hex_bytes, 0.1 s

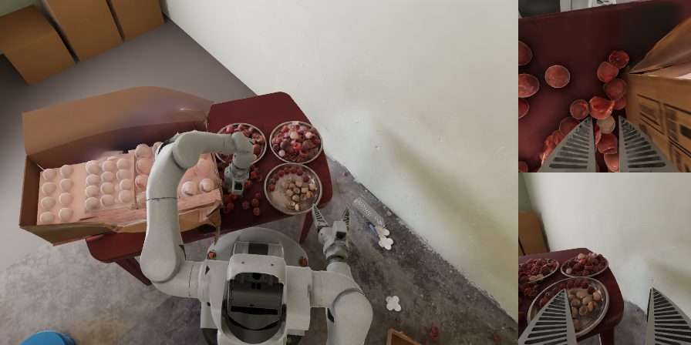R 300 1127 494, 9 35 93, 100 0 -9, 119. L -96 1299 658, -20 98 3, -98 -20 -2, 35. Camera 1328, 2 87 50, 100 -2 0

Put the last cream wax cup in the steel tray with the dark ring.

80080080080080080001C8007FC809800800800B4F
